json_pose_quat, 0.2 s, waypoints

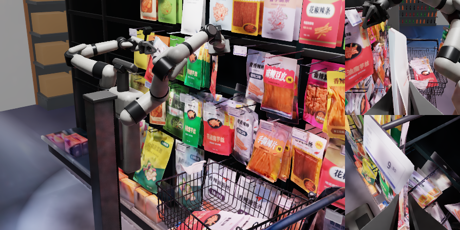R 457 -195 1384, 50 65 -57, 82 -57 6, 11. L 302 102 1375, 3 -100 -6, -100 -3 0, 14. Base. Camera -882 -1603 1768, 57 75 -34, 80 -60 0
{"right": {"position": [0.457, -0.195, 1.384], "rotation": [0.190, -0.780, -0.422, -0.422], "gripper": 0.011}, "left": {"position": [0.302, 0.102, 1.375], "rotation": [0.478, 0.523, -0.509, 0.490], "gripper": 0.014}, "base": [0.000, 0.000, 0.000]}

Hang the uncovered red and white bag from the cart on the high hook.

{"right": {"position": [0.457, -0.196, 1.385], "rotation": [0.189, -0.780, -0.422, -0.423], "gripper": 0.012}, "left": {"rotation": [0.478, 0.522, -0.509, 0.489], "gripper": 0.000}}
